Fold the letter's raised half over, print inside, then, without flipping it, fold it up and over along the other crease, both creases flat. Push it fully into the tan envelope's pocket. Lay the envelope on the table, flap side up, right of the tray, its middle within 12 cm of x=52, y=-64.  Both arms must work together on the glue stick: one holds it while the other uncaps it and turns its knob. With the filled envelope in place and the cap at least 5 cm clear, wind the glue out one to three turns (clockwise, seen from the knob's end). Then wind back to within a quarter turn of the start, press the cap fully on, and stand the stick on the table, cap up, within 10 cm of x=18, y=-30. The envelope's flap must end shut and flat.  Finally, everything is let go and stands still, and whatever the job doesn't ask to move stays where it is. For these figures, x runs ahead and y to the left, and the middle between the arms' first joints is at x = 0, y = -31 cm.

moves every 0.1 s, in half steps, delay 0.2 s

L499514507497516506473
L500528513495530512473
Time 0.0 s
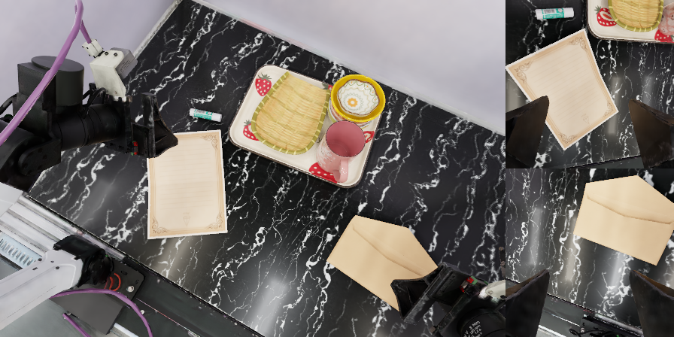C572 R574638248494576565591530473087 L462638316551568552586464463087

L503538519493544517481
L505532522495552516500
L507524521499558514500
L507516521501562511500
L507518521499562512500
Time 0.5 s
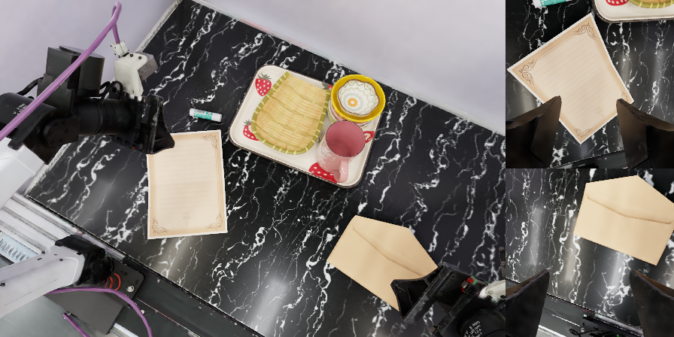C572 R574638248494576565591530473087 L462648320552579534579471447060

L506524520498562513500
L504526516496562514500
L503526514495562512500
L500526513493560513500
L502528512493560513500
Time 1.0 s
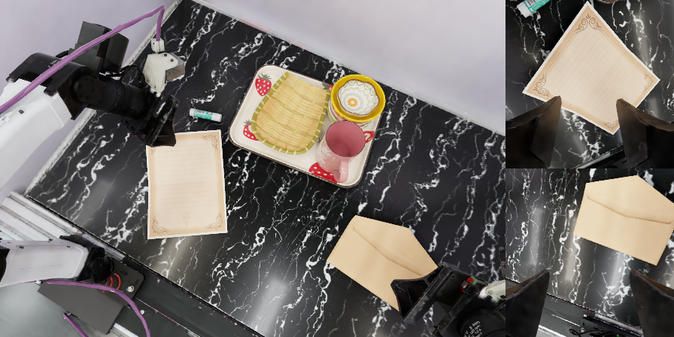C572 R574638248494576565591530473087 L462656325549586512560476424060

L501528511490560512500
L502528508490560512500
L500530509490560515500
L499530507490560516500
L497532506490560519500
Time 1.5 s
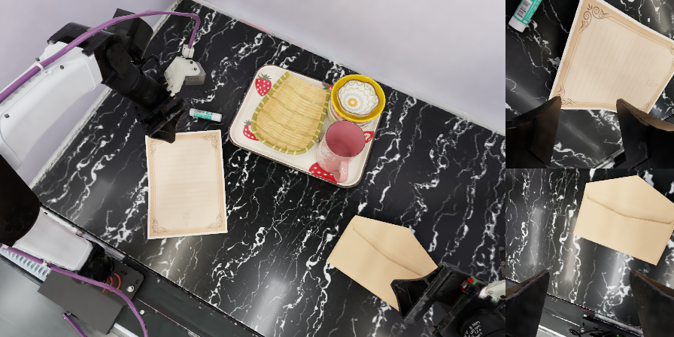C572 R574638248494576565591530473087 L462663330543590494539476411060

L493530504490554516500
L491520496491544514500
L490516489491530509500
L493510488494520505500
L497510490495514503500
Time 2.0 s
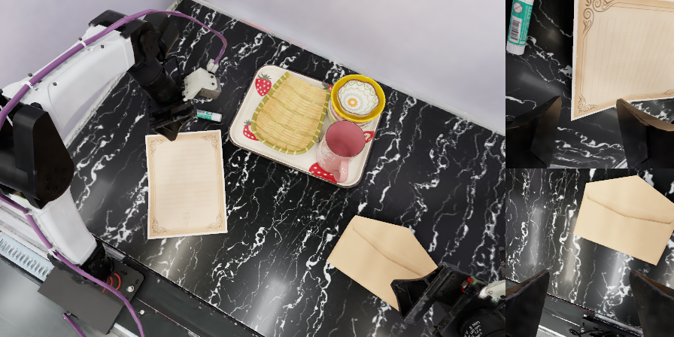C572 R574638248494576565591530473087 L462670333531593481514475404060

L498512492495510503500
L500516491495508503500
L500520491495508503500
L502520490494506501500
L502516490494506501500
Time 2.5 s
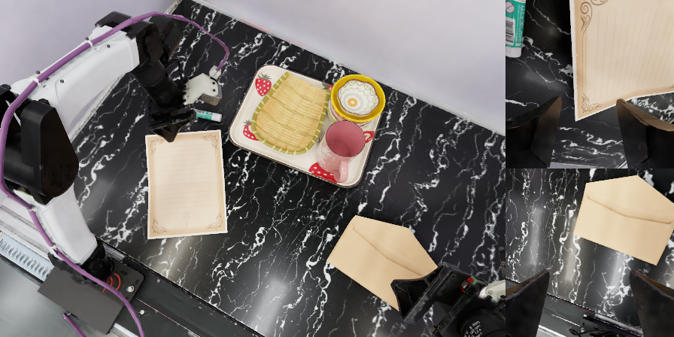C572 R574638248494576565591530473087 L461672333529593479511475404060

L501514488494504501500
L501510488494504501500
L501508488496504500500
L500508487494504501500
L500508487494504501500
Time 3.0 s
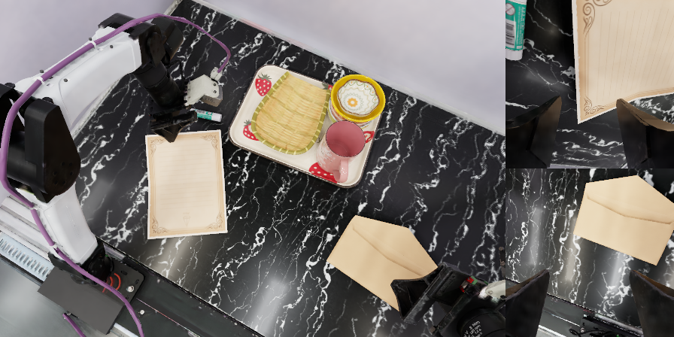C572 R574638248494576565591530473087 L462673333529594479510476404060

L501506488494504501500
L501504488
L499502489
L497500490
L498498492
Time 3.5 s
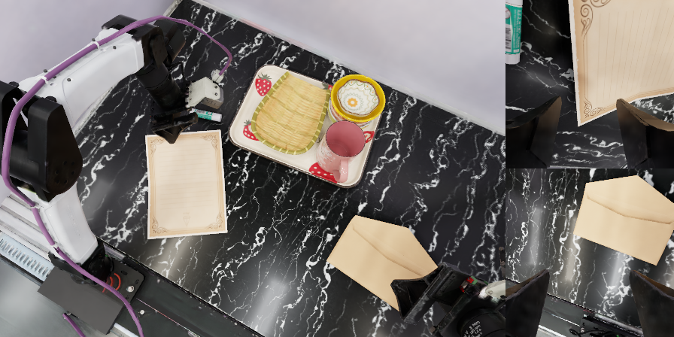C572 R574638248494576565591530473087 L462674333528593478508475404060

L499498494
L500498496
hold
hold
hold
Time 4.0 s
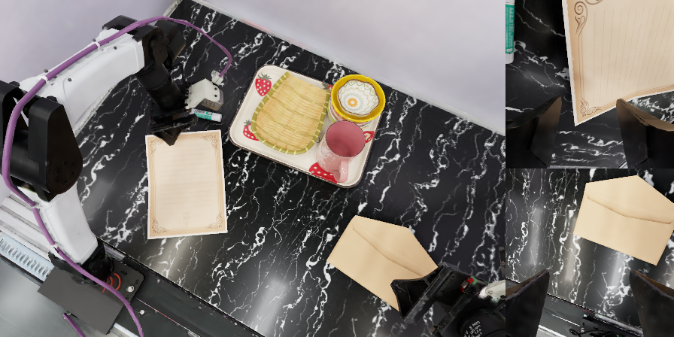C572 R574638248494576565591530473087 L461674332527593476508473404060

hold
L506512499
L510526497
L513538495
L518542500
L517530507507496496500
L516524510507496496500
L516520510509494495500
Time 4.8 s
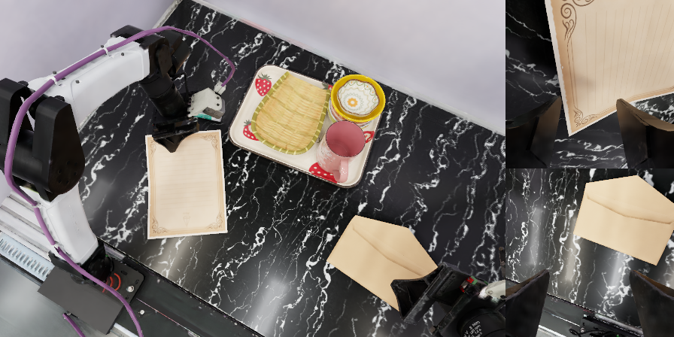C572 R574638248494576565591530473087 L462680328526593473507470405060

L516518510507496496500
L516514510507496496500
L515510512507496496500
L516512510507494496500
L514516504504494495500
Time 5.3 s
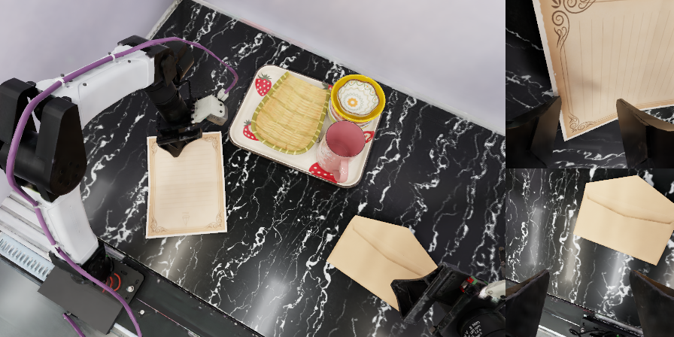C572 R574638248494576565591530473087 L463683327526593474506471404060

L514514504504496495500
L514508509506496495500
L514502513506496495500
L513500511506496495500
L513500511504496495500
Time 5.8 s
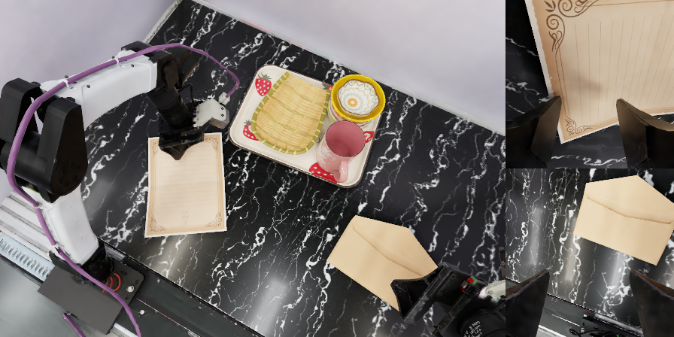C572 R574638248494576565591530473087 L463685326526593474507471404060

L513500511504496495500
L511498508504496495500
L508498507
L505498504
hold
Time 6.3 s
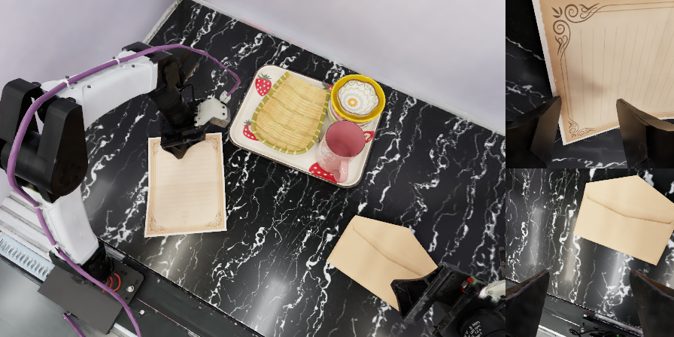C572 R574638248494576565591530473087 L465685328527593476508473404060

hold
hold
hold
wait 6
R500500500500500500463 L498498505500500500460
R500500500500500500463 L498500510500500500460
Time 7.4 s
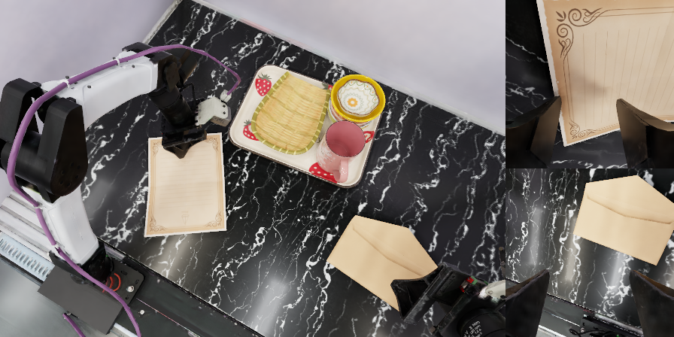C572 R574638248494576565591530473087 L465686328528593476508473404060

R500500500500500500474 L498494510500500500460
L499488512501500502478
L500472509501500502484
L500458504
L499448498
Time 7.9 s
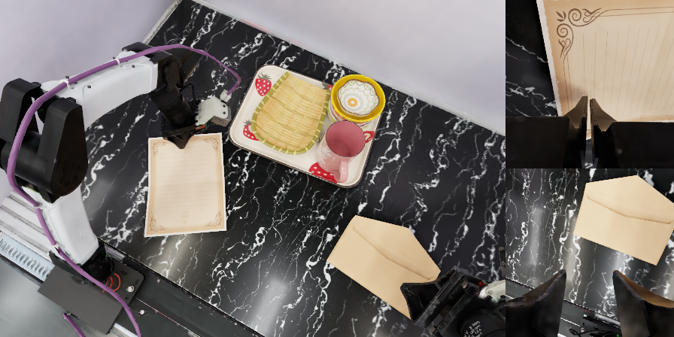C572 R574638248494576565591530473050 L465685328528593476508473404000

L499442489
L499438485
L500438479
L503442476
L503446471
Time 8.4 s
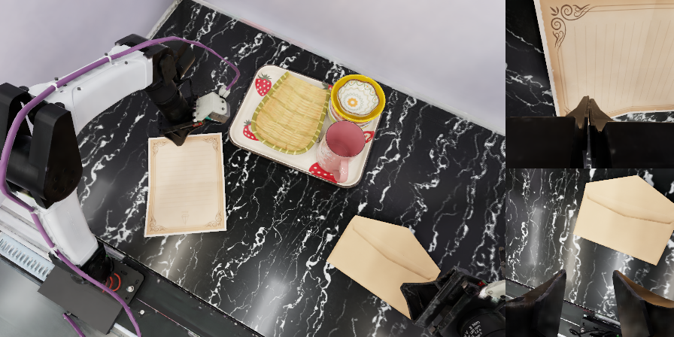C572 R574638248494576565591530473050 L465677326528593477508473404000

R496498514509504513500 L503452467
R490496528516508526500 L501456463
R485494544524510537500 L500462457
R480486556530510545500 L497468452
R477480564534508548500 L497476447495498503500
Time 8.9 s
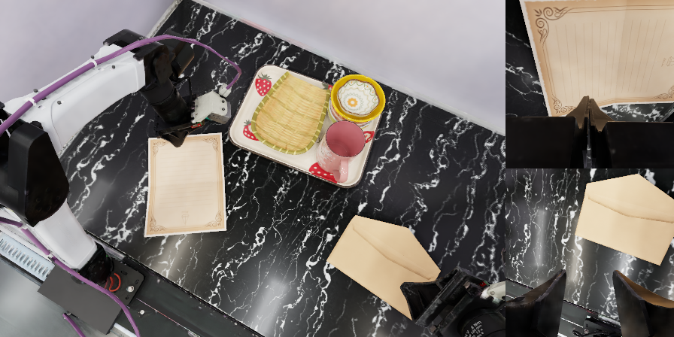C572 R574640248492574567588537469050 L467669321529593479507476403000

R475476565535506549500 L499478446495498503500
R475472568534504552500 L503466451500500500500
R475470568534502552500 L512450458506502499500
R475466568533498555500 L520432465513504495500
R474466566531496554500 L523422467518506495500
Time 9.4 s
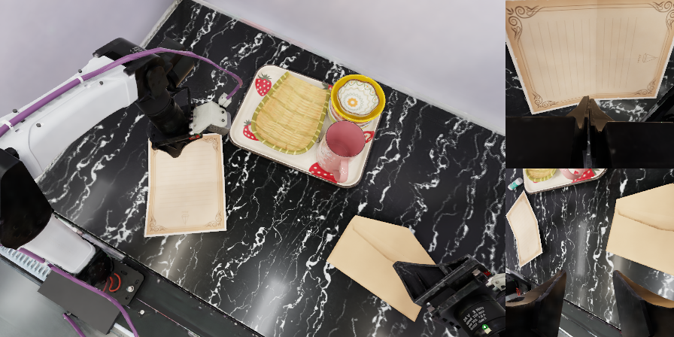C572 R571640258478560577571564470050 L468663313529593480506477403000

R474462566529492555500 L527416470524506494500
R473462564527490556500 L533412476530506493500
R474462561524486555500 L536414479539508493500
R474462559523484553500 L539418480545508492500
R477462542520484539500 L528442492537502494500
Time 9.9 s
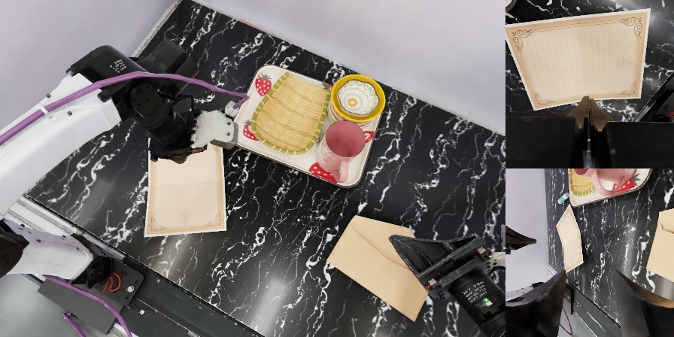C572 R568640268463542583546586477050 L475649304535593490497490401000

R471462540518482538500 L534442500541500492500
R468460542516478539500 L543442504546500489500
R470466534514480531500 L538454512538498491500
R469472536510476536500 L547446507544502486500
R471464540511472537500 L548442509548500484500
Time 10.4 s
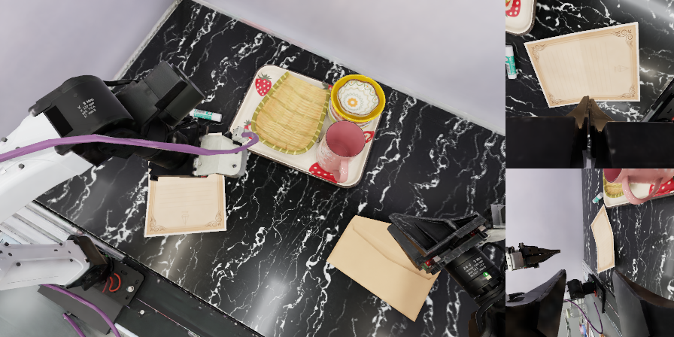C572 R566639277450527582523596483050 L481638296540592505486511402000

R469462548508466541500 L558436503556502482500
R468460555504462543500 L564434493559504478500
R471448556505460540500 L564440498559502478500
R469442553506458537500 L564448502560498477500
R475446534509468525500 L567452503559498476500
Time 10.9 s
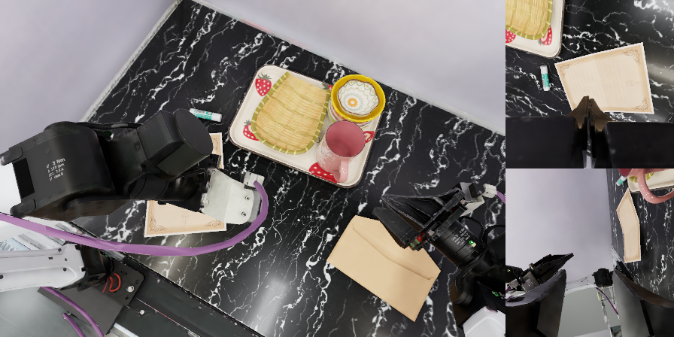C572 R563640286434514574499598481050 L489629288550584521478536409000

R480452513509476513500 L569454502560496473500
R486456499509486504500 L569454502561496470500
R489460497511488499500 L571454501562498467500
R491464500511492499500 L572458499561498466500
R491466500512492496500 L573458498561500466500
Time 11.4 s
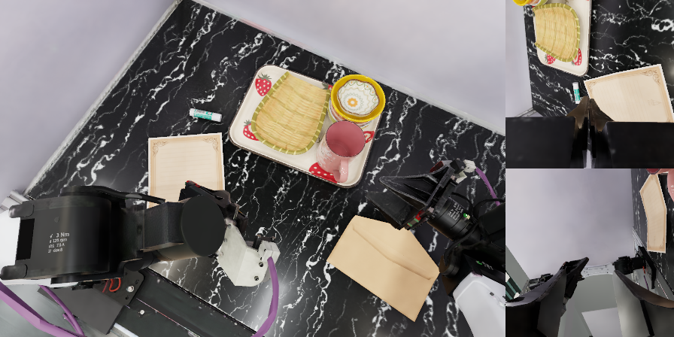C572 R561638291426506567489597479050 L499627280560571538473562426000

R493472499510494497500 L573458493562500463500
R493482499507496496500 L574458490561500461500
R495490498 L570462491558500460500
R497494499 L564460493550498462500
R500494500 L557460497545496465500
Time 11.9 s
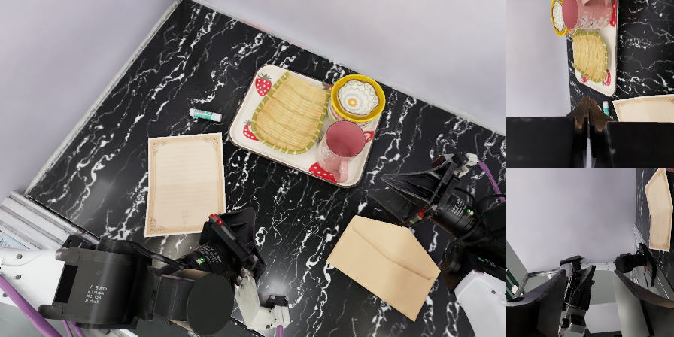C572 R560635291423504564490598483050 L510629274572550548474584453000

R500494500 L543458504533492472500
R500494500 L534462505527492474500
R502496499 L529466503524490476500
L525476500521492480500
L524484499520492483500
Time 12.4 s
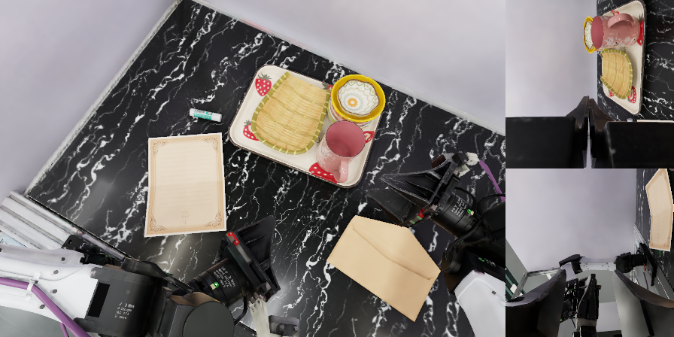C572 R560633290423504564491598484050 L517627271579532552481594470000

R501504502 L521482500518492484500
R501504502 L521480500518492482500
R501504502 L519482501518492482500
L514482504512490485500
L508482507509490486500
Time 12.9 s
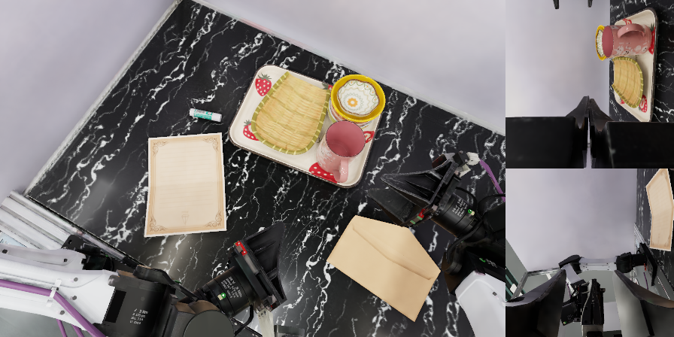C572 R560633290423504564491598483050 L521629269582524551484597480000

L505480509506488486500
L503482510505488488500
L501486511503488489500
L501488511503488492500
L500490509503490492500
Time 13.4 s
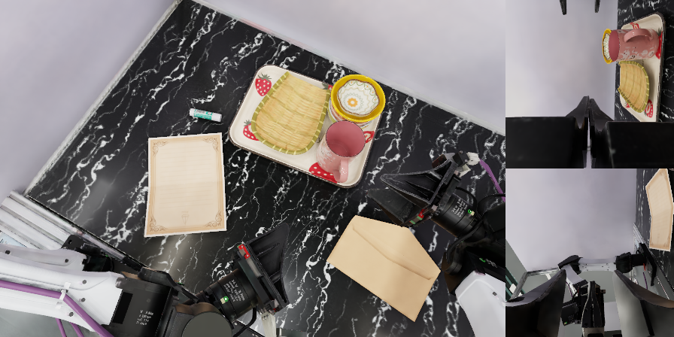C572 R560634290423504564491598484050 L521627269583521552487597482000

L501490506502492495500
L499490503502496495500
L500492500
L502494499
hold
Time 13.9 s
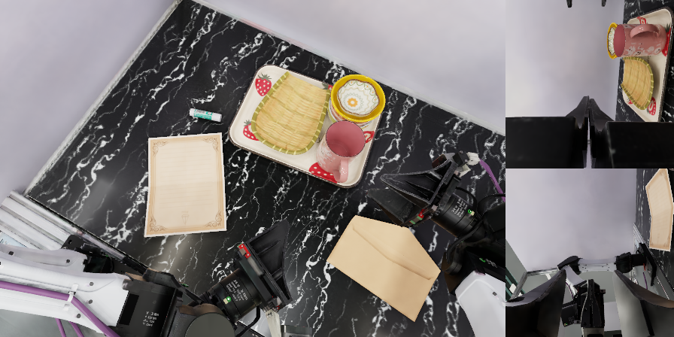C572 R560634290423504564491598484050 L521626270581517557491598483000

hold
hold
L481524503486498507500
L460546510474494516500
L458546511474492516500
L447554515466490518500
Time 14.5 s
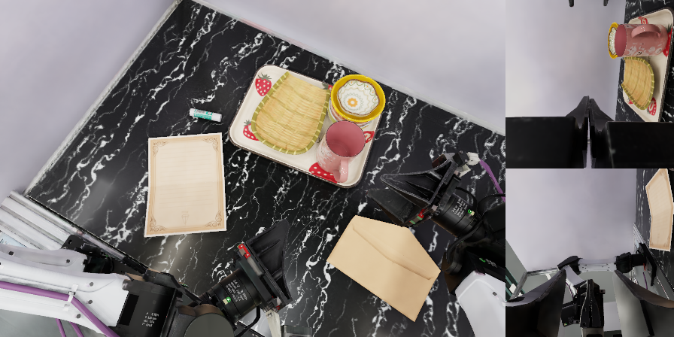C572 R560634290423504564491598484050 L520628270580520557489597481000

L440562516461490520500
L448554514465492519500
L441558517463488520500
L437562517458486520500
L447552515464488517500
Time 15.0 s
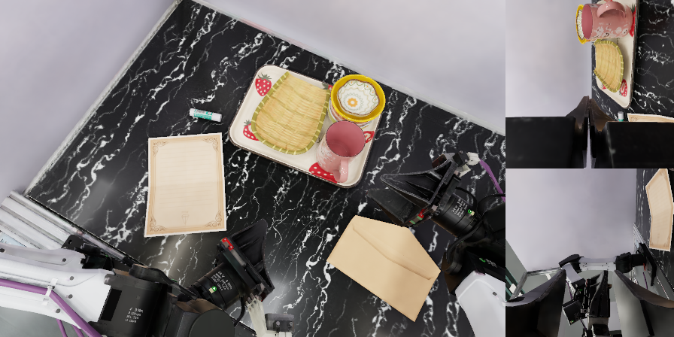C572 R560634290423504564491598484050 L511638272574538556480591464000

L440554516460488519500
L436560516458488520500
L444550514464490517500
L439558512461488520500
L430570509458488524500
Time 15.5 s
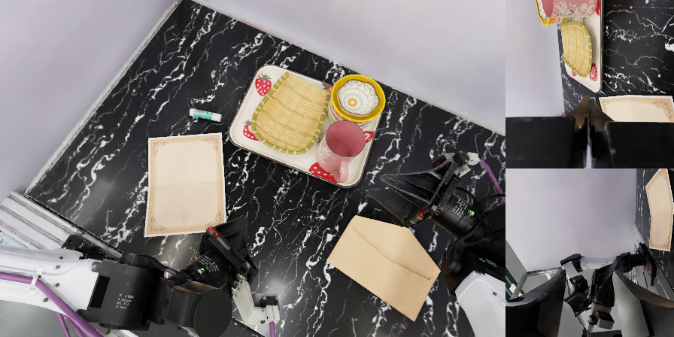C572 R560633290423504564491598484050 L502647276564556552475579444000

L438564508462490522500
L429570508461488525500
L423578504458488527500
L429570503463490524500
L423576504459490526500
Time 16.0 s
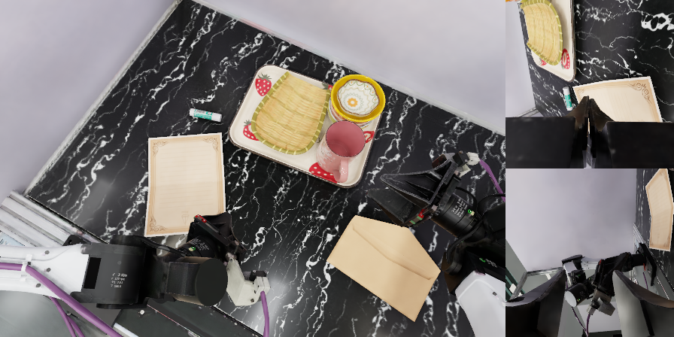C572 R560633290423504564491598484050 L493656279555572544473564429000

L421576501458490527500
L431566498462490522500
L427570495459490526500
L424572493455492526500
L431564493460492523500
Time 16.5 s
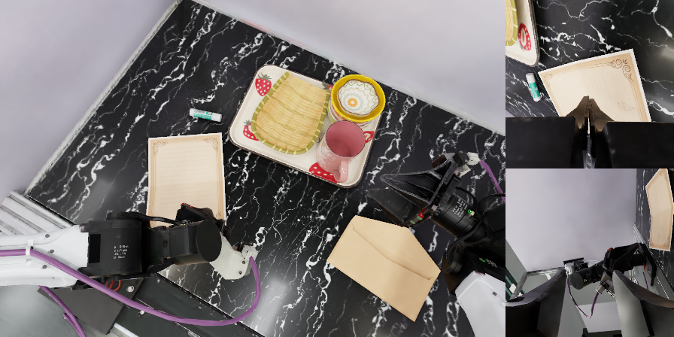C572 R560633290423504564491598484050 L485665282544583535472549418000

L431568489463494524500
L437570483463498524500
L446560483470500520500
L458554484477502517500
L473548478483504511500
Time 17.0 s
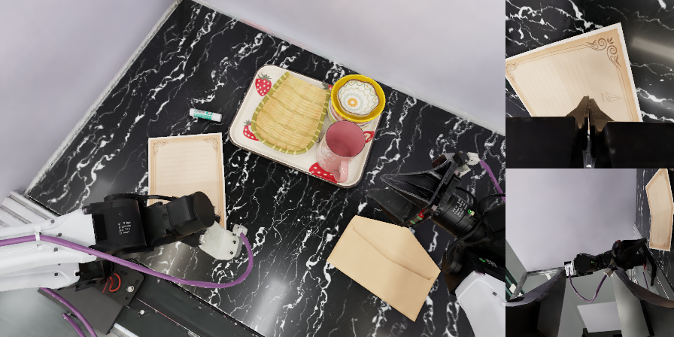C572 R560633290423504564491598484050 L475676285534592522476531408000

L478550480487504509500
L484550486488502507500
L489546488490502503500
L493538490491502500500
L493534490491500500500
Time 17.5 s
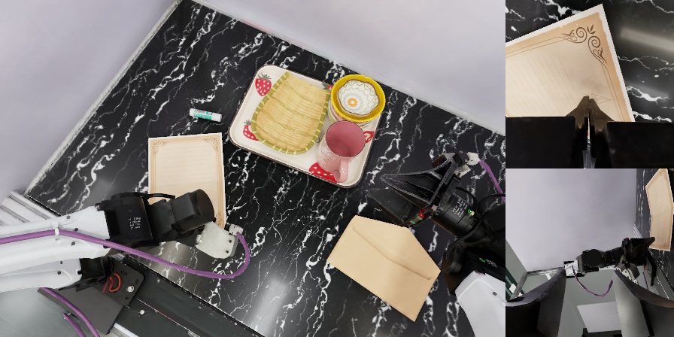C572 R560633290423504564491598484050 L473682283530594518473527408000

L493524490492500502500
L493524490492500502500
L490526489492500502500
L487530489490500503500
L485532490491500505500
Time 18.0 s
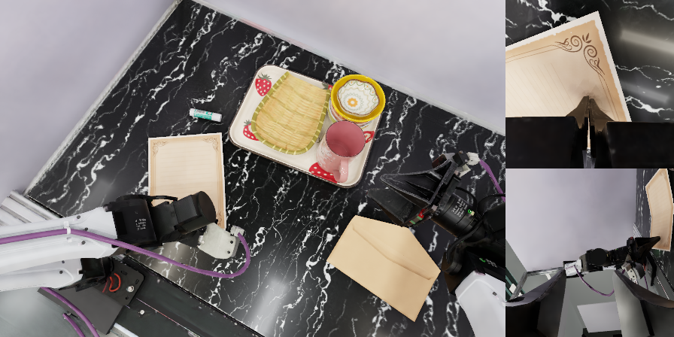C572 R560634290423504564491598484050 L474686284532593519473528408000

L487524489491500505500
L488518490492500502500
L488514490492500502500
L485512490492500502500
L485512490491500505500
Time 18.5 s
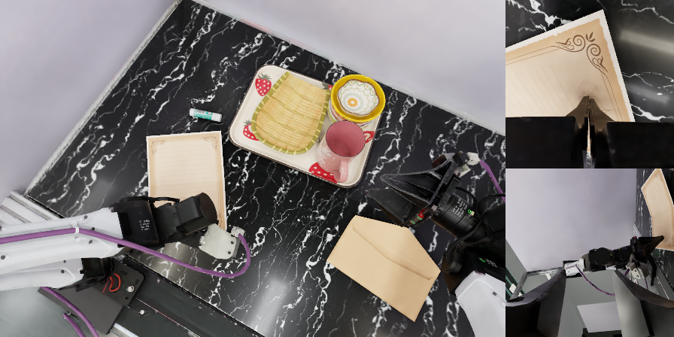C572 R560634290423504564491598484050 L474688284532593519473527408000

L485512488491500505500
L485510490493500504500
L486510491494500505500
L490506494496500505500
L494502497
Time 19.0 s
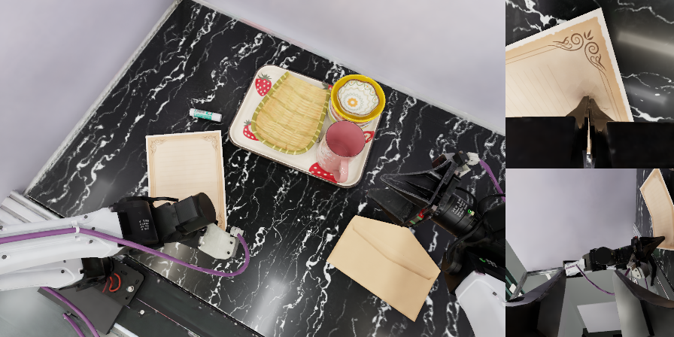C572 R560634290423504564491598484050 L473690283531594516473525407000

L494502497
L494502497
L495500498
L495500498
L495500498
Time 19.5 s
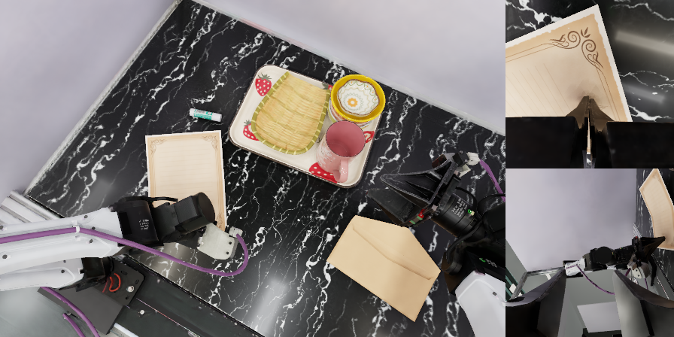C572 R560634290423504564491598483050 L473690282531594515473524407000

L496500497
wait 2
L509468504506500486540
L523436508511500469540
L534408514517500455540
L543394518520498449531
L527402547506494463527
L509412572491488482515
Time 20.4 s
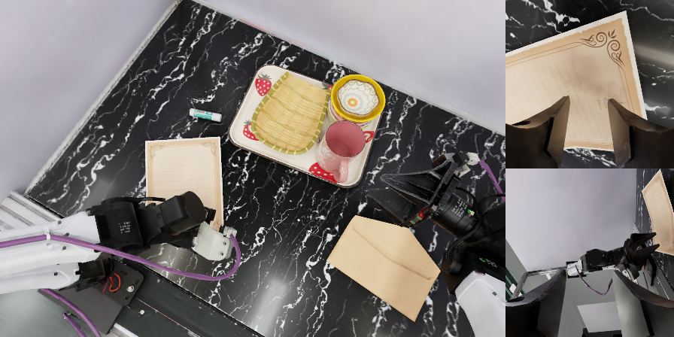C572 R560634290423504564491598483050 L475679283545587520477533409054

L498422591479486495500
L500430586475492500500
L495452564472500503500
L488464558470502507500
L488462563471502504500
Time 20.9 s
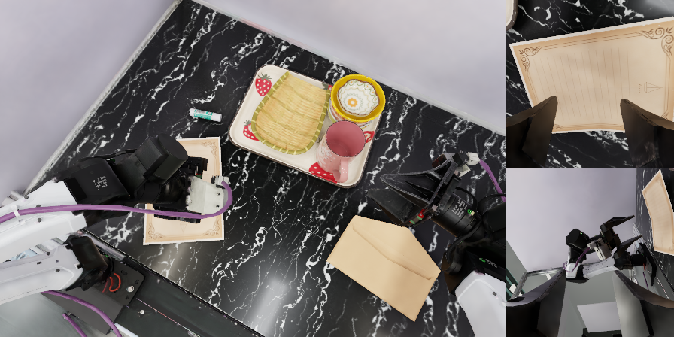C572 R560634290423504564491598483050 L472667300543589516492521403069

L490468562475500504500
L487478566473498505500
L484486565471498506500
L487488561473498505500
L484496565474496507500
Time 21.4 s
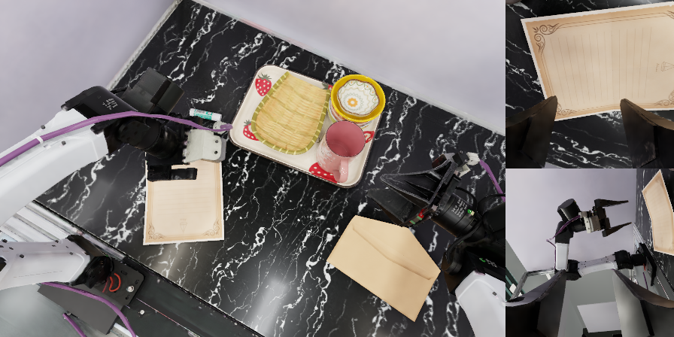C572 R560634290423504564491598483050 L468664313535594499498500400069

L482502564472496508500
L484502560474494507500
L484510556476494506500
L486512541480496504500
L491510534483498502500
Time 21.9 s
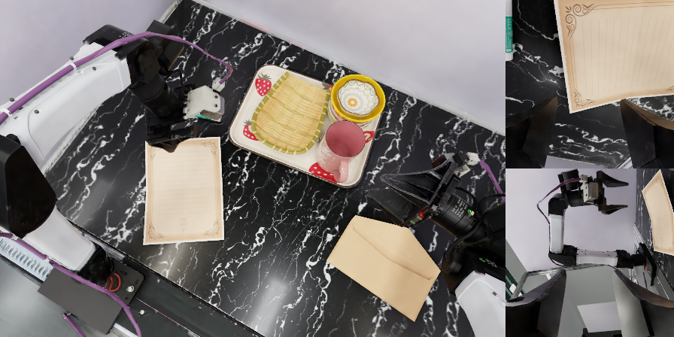C572 R560634290423504564491598483050 L463667328528594483506480402069

L493508529487498500500
L498512517493500499500
L502512508
L506512503
L509514504
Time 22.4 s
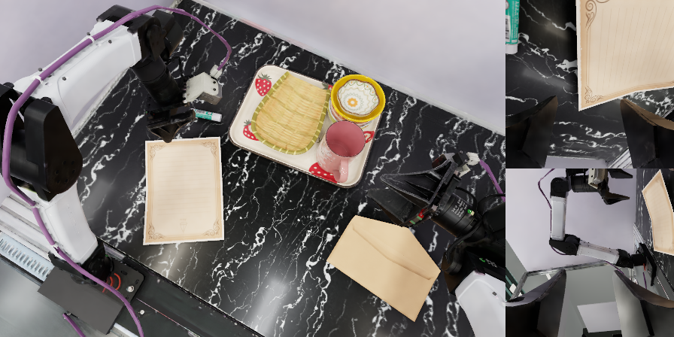C572 R560634290423504564491598483050 L461670332526593476509473404069

L509520504
L507526505
L508528507504502495500
L509524509504502495500
L510518511506502495500
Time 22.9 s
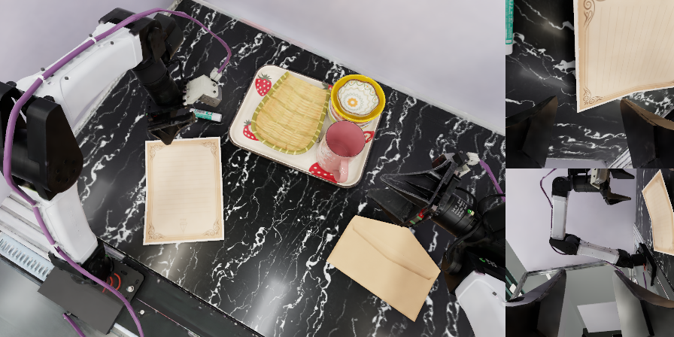C572 R560634290423504564491598483050 L460672331526593475509471405069

L511512512506502495500
L510510511506502495500
L510508511504502495500
L510508511504502495500
L509506509504502495500
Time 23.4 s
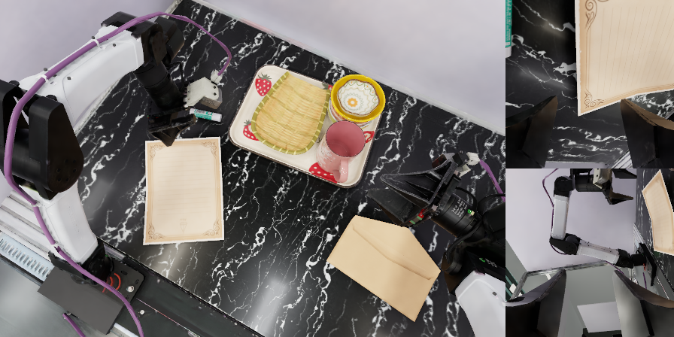C572 R560634290423504564491598484050 L461673332526593475509472404069

L507506505
L505504502
hold
hold
hold
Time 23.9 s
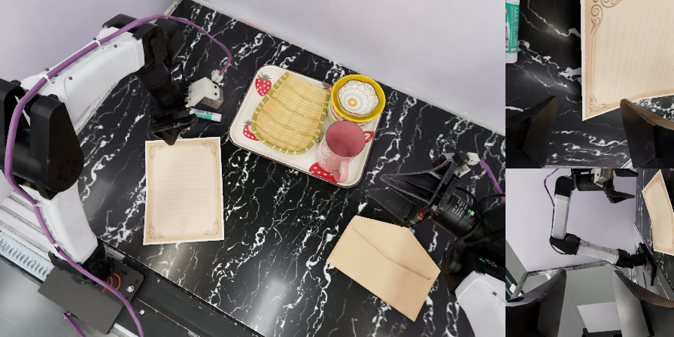C572 R560634290423504564491598484050 L461674333528593477508474404069

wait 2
L503510494490502498495
L505522488479502500495
L508532485472504499500
L509532482472504499500
L508522480478502498500
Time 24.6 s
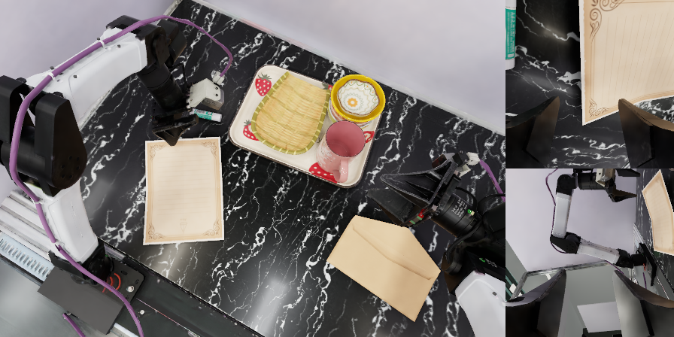C572 R560634290423504564491598484050 L462678332528591470507467406064

L507512478487502498500
L506500486492500497500
L507504483
L503510480
L505514479
